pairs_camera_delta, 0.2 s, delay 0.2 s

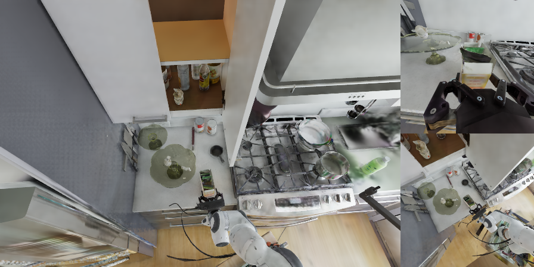R 53 358 1349, -17 -59 79, 98 -16 9, 84. Camera 1407, 0 -54 -84

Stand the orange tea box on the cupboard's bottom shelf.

position x=-2 y=-6 z=+9 rotation rx=-0.3 ry=+0.1 rz=+0.8 grip=-40
